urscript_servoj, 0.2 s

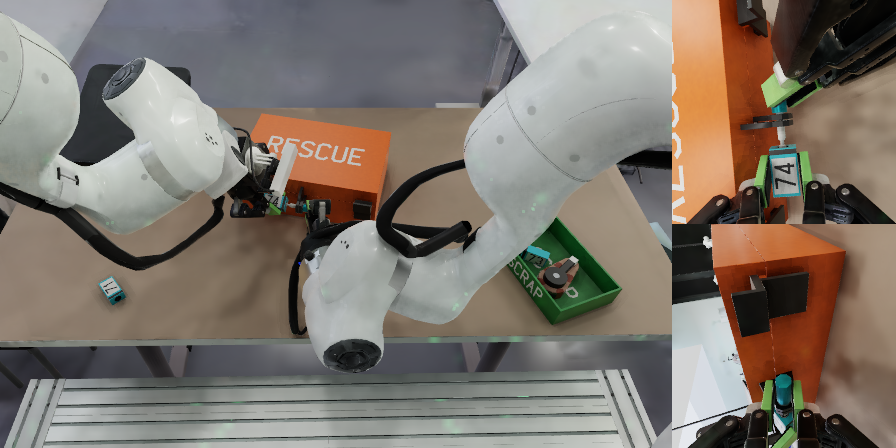R joints 15 22 42 -135 -126 113 -112, 464 28 65, 95 15 -29, -30 8 -95, 13. L joints -49 3 16 -138 -54 161 125, 487 94 70, 23 -45 -86, -91 22 -35, 24. Camera -135 12 713, 66 -3 -75, -2 -100 2
servoj([0.2589, 0.3879, 0.7366, -2.3479, -2.1978, 1.9755, -1.9554]) # right
rq_move(213) # right
servoj([-0.8478, 0.0565, 0.2816, -2.4045, -0.9342, 2.8119, 2.1813]) # left
rq_move(179) # left

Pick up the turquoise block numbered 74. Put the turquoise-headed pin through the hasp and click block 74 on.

servoj([0.2582, 0.3888, 0.7353, -2.3466, -2.1991, 1.9763, -1.9552]) # right
rq_move(254) # right
servoj([-0.8520, 0.0552, 0.2828, -2.4032, -0.9332, 2.8087, 2.1778]) # left
rq_move(254) # left
